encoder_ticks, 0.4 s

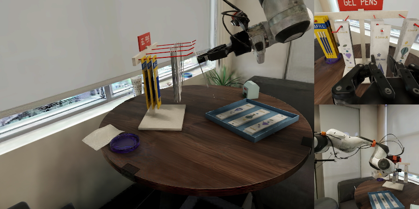R joints -3 7 -8 -112 94 138 70, 737 -28 222, 79 52 -32, 54 -84 -3, 32. Camera 302 626 386, 67 -63 -39, -71 -70 -9
2018,2123,1953,774,3120,3624,2839,32

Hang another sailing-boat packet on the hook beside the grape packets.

2011,2196,1963,799,3337,3540,2645,0
